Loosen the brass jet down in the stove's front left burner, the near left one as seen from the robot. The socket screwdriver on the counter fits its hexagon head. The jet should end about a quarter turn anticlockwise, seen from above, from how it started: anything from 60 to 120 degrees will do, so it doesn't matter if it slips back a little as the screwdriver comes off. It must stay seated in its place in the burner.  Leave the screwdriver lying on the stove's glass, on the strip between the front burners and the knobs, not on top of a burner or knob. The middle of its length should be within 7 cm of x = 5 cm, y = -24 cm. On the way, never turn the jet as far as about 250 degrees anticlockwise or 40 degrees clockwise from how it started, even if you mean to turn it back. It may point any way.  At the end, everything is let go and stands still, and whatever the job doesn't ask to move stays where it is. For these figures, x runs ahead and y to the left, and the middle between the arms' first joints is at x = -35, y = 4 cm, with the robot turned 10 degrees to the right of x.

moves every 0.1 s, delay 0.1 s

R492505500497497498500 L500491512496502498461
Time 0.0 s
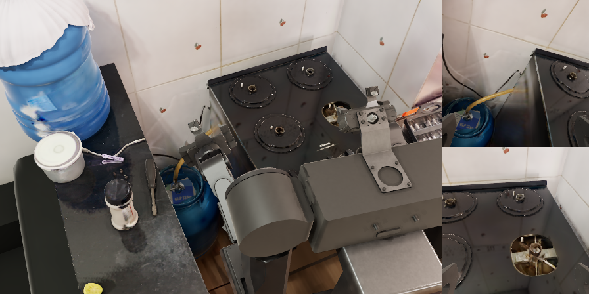C552 R597741480477536591597498525099e636753370 L486742454479537591589468533100e513755342

R488511500493494496500 L502482524492505496461
R482511502492492495500 L499466536495506496474
R491508504495495496500 L498474525498504499495e472494535
R492510503495495496500 L498482522496504498500e471492531
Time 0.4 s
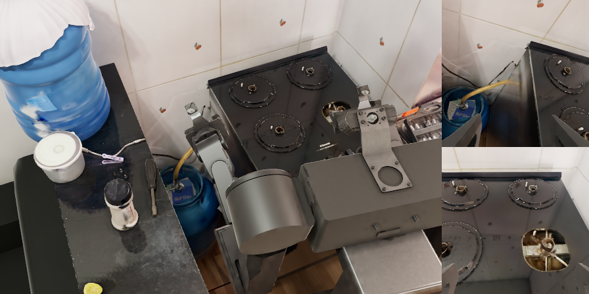C552 R591743479473543586595496532099e636753372 L487738460486547587588466532057e510754353

R488514501492493495500 L502486523490507497500
R483515502491492495500 L500472535492507496500
R490509503494495497500 L500474527498505498500
R491511502494495497500 L499484523496504497500
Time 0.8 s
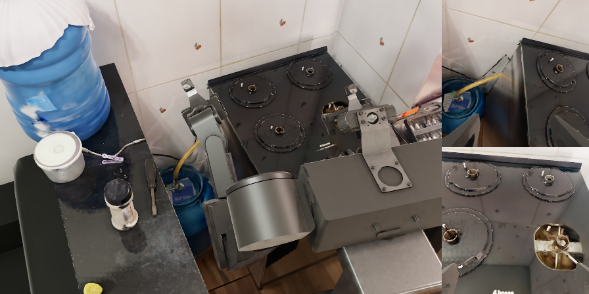C552 R585746479468552579591493541099e636752379 L486729470495556582589465530060e500749370

R488514501492493496500 L501489523490506495500
R484515502490492495500 L499475534491507496500e470471548
R491510503494495497500 L497474526497504499500e471476532
R491510503494495497500 L496484521494504499500
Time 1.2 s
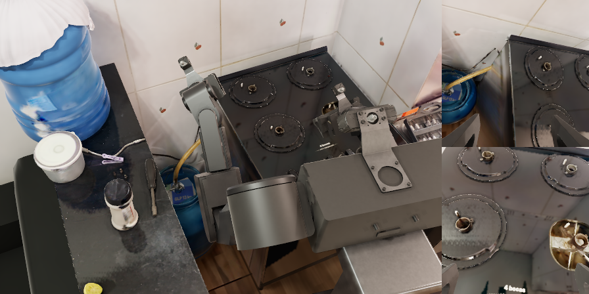C552 R579750479465561571586492550099e635751385 L487722479505565576588461527060e494742384

R488515500491493495500 L501489523490506496500
R483515502491492495500 L500477534491506496500
R491510503494495497500 L498477525496504498500e475469528
R491513501493495497500 L498485521493504497500e458461519
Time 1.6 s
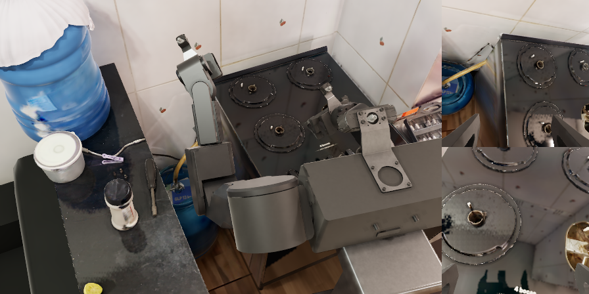C552 R573753480463569562581491559099e634750391 L488715489514571569588459525060e486731396

R486516500491493496500 L495489521488505498500
R482515502490492495500 L490478529489505499500
R478517502488490494500 L492471529489507497500
R473520501486488494500 L491480523485508495500
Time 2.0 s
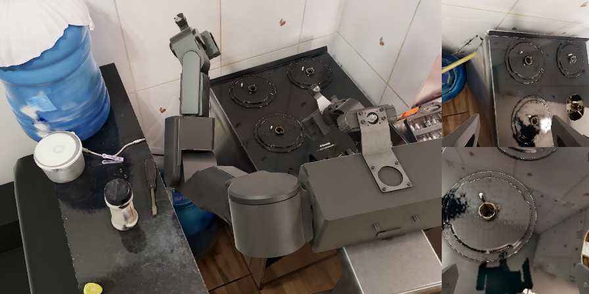C552 R567758480463578550573492568099e632748398 L489707497526578557587455522060e471712405

R469522501485488493500 L480489512484505499500
R466522500485488493500 L476491503486503501500
R475515498490493497500e490489523 L476501488489502504500
R489508498495498500500e501494512 L475505479491501508500
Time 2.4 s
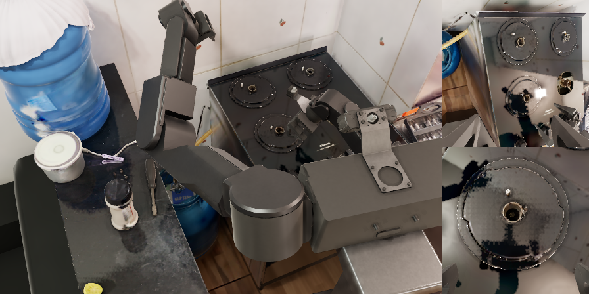C552 R557764481465589530561497579099e626744410 L486702501535586538587455522060e460688410

R501505497 L478507470494501507500e470475477
R507506499 L482505468496502508500
R508505500 L486503468497504507500
R506505500 L490507468497504506500
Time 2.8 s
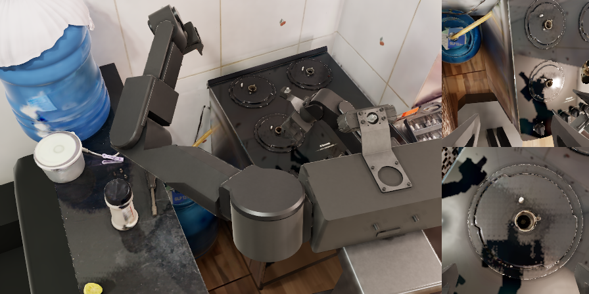C552 R554765480464589528559498581099e625742412 L478705491529591529589463525060e450680403

R505504500e511496505 L489512465496503505500
R503503500e511495506 L488511463496503505500
R503501501 L492509474497502503500e485487480
R498497502 L494512473496503503500e486486481
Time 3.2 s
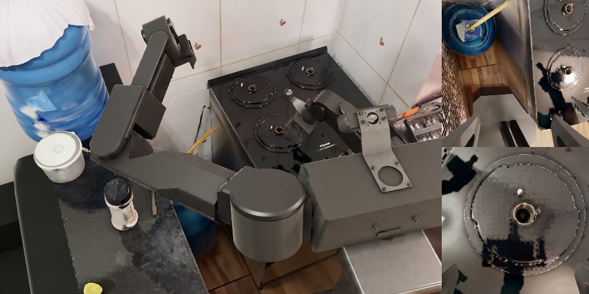C552 R556767479465590527559499580099e628741413 L473707479523594526592471524060e443677394

R497497501 L490511469495503506500
R497499500 L487505465497503505500
R497499499e507495506 L490503476498502503500
R498499499e509494507 L493508474497502503500e490484481
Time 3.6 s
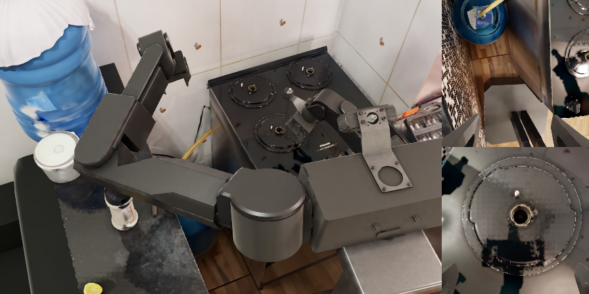C552 R556766480465590527560499580099e629741414 L469711468519596519594476524060e438673386

R503501500 L493514469495503503500e489482479
R504500501 L484511461494503507500
L488501476498501504500
L494505476498503503500
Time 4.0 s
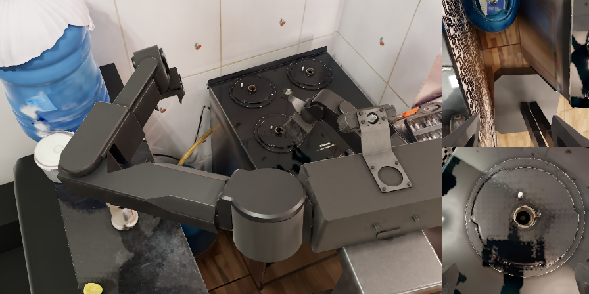C552 R555766480465590527559499581099e630740416 L464716456515598512596483524060e433668377

Re509494506 L493508471497503503500e493484480
Re510493507 L487512462495503504500e491480473
R502499501 L486506472496501505500
R498497501 L492504477498502503500
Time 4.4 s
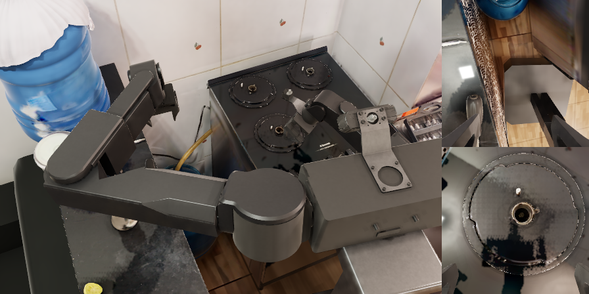C552 R556767480466590526560499580099e632738417 L460720444511599506597488522060e431664369

R497498500 L494507472497503503500
R496498499 L488510464496503504500e495486475
R497498499e506494507 L489509472496501503500e497485481
R498499499e507493507 L494505477496502503500
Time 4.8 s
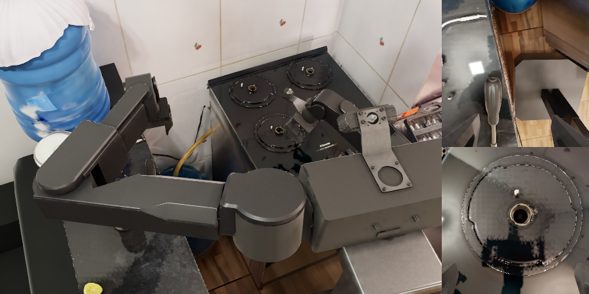C552 R555766480465590526560500580099e633738417 L455723434505600502598494521060e429661362

R504500501 L497502483499502502500
R504502501 L496504481498502502500
L494504483
L497505487498501501500e500491493
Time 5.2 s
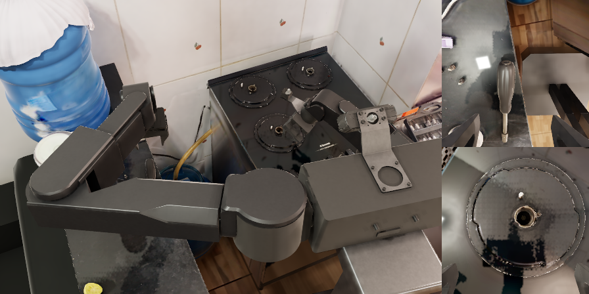C552 R555766479465590527559499581099e634736419 L453724428502600500598498519060e428659357

Re507494506 L499505488e500490495
Re508493507 L498501489
L499500491499501500500
R498497501 L499502490
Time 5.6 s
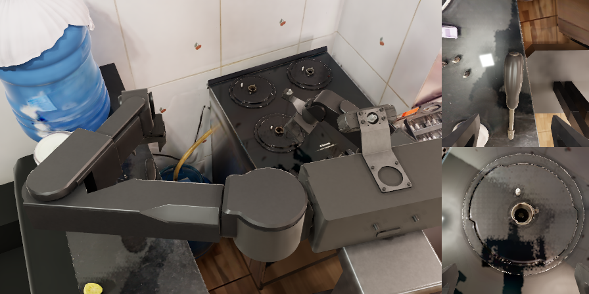C552 R556767480466590527560499580099e635735420 L452726425501600498598500519060e428657355

R497498500 L499502491499501500500
R497498499 L499501493
R497499499 L499500495e501493499
R498500499e504495505 L501500497e501493501
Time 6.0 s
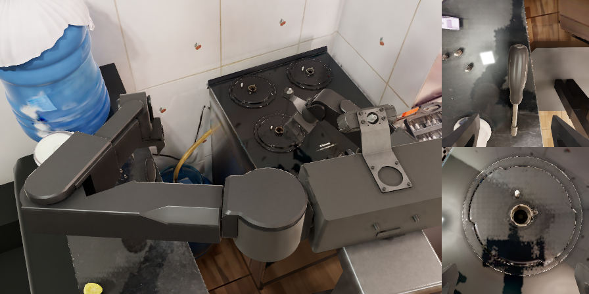C552 R556766480465590527560499580099e636735421 L451727422500600497598500519060e428656353

Re504496504 L502498498
R504501501 L502500499
R505502501 L502499499
R503502501 L502500499
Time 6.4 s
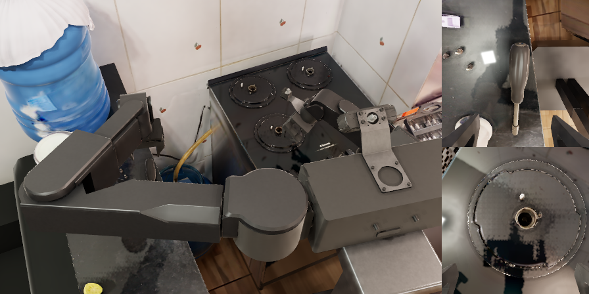C552 R554766479464590526559500581099e636734422 L451726422500600496598501518060e428655354

R502501501
hold
hold
hold
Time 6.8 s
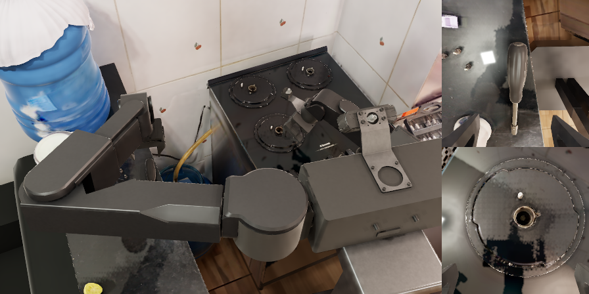C552 R555766480465590527559499581099e636734422 L451726422500600497598500518060e428655354

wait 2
R506494507501494502500 L500515500496501500495
R511488514501488503500 L499530501493502500495
R516488518500491502500 L499533502492501499500
R518486524501491502500 L502538502492501499500
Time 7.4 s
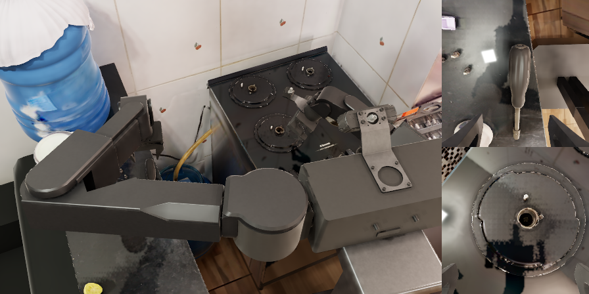C552 R557763481459588523549499587099e640731424 L451731422501600493599500516055e428655356

R515486520500486504500 L500538503494501500500
R514491518500492501500e512478516 L501529500495501500500
R517492520500494500500 L501525500496500500500
R510494511499489502500 L501523501e503504513
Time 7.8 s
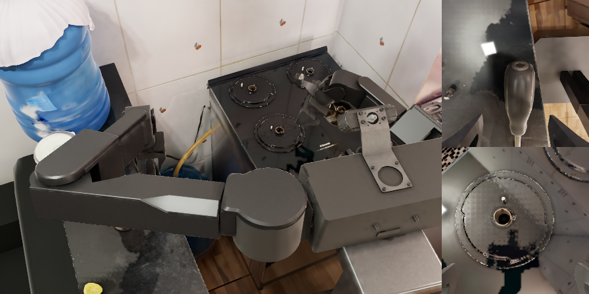C552 R562757488453586520537499593099e645723430 L451741422501599488599501515055e429659362

R512493515499491502500 L502525499
R510495513499496501500 L502516499
R508497510499497501500 L501507503
R504498505498495501500 L502506502
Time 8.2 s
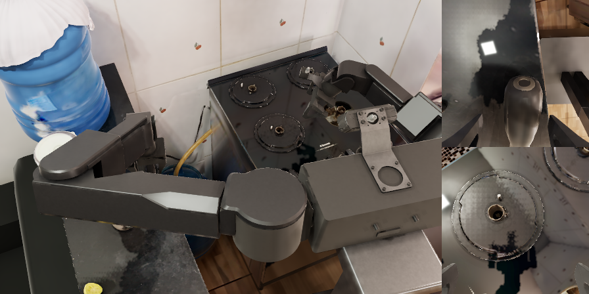C552 R565754492449585514524498597099e647716434 L451747422501599487599501516055e430660365

R506496509499496501500 L503506501
R507495510499497501500 L503506501
R507497508499497501500 L503506501
R506498506499497501500 L502504501
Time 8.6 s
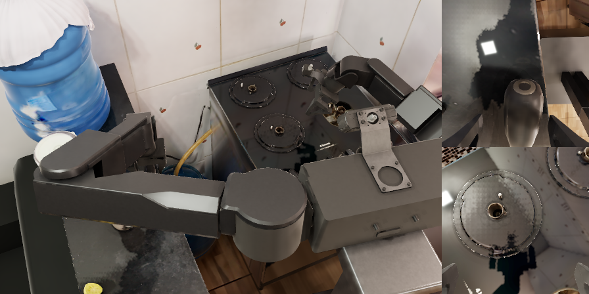C552 R567752494447584510517498599099e647713437 L451748422501599486599501516055e430660366

R505497507499497501500
R505497507
R503498505
Le501495502
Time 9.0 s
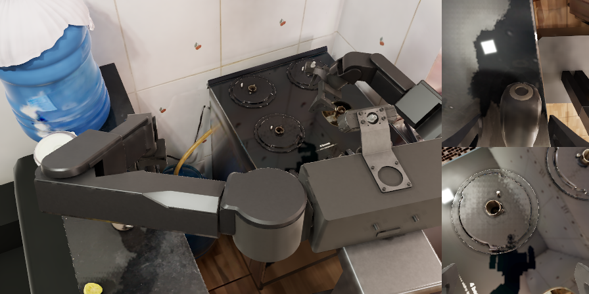C552 R568751496446584508512498599099e647710439 L451749422501599486599501515055e430660367

Le501495502
hold
hold
hold
